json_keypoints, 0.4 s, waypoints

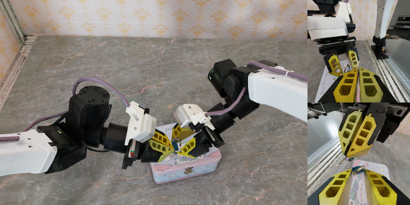R 216 -44 143, -37 76 -53, 88 46 5, 23. L 187 -20 178, -4 -97 -22, -100 5 0, 1. Camera -98 -19 697, 62 6 -78, 7 -100 -2
{"right": {"points": [260.3, -135.3, 207.5, 196.9, -54.2, 142.4, 234.8, -34.2, 144.4]}, "left": {"points": [192.6, 97.0, 204.5, 177.0, -19.3, 177.7, 197.5, -20.3, 177.8]}}

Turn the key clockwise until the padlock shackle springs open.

{"right": {"points": [256.5, -137.3, 205.9, 199.9, -51.2, 143.5, 217.6, -41.9, 143.5]}, "left": {"points": [191.5, 102.8, 197.1, 181.2, -13.3, 167.0, 201.2, -13.3, 166.8]}}
